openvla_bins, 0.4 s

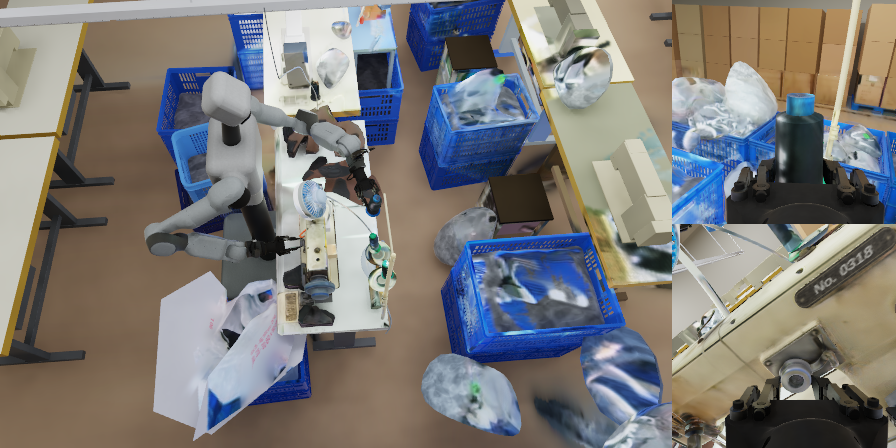R -168 87 2214, 92 -13 36, 7 98 17, 36. L 161 -72 1977, 39 90 -17, -90 35 -25, 51. Camera 2148, -1 -45 -89

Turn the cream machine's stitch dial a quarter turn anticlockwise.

127 128 128 104 129 127 153 128 128 128 128 128 128 30
